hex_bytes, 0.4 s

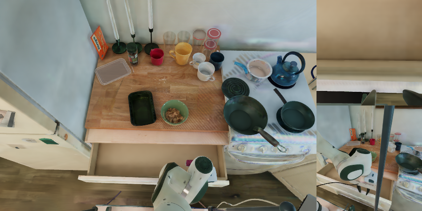R 161 1121 113, -2 100 -9, 100 2 2, 44. Camera 1108, -1 89 45, 100 1 0

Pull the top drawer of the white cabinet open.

6A37DD83280A7EC80571B
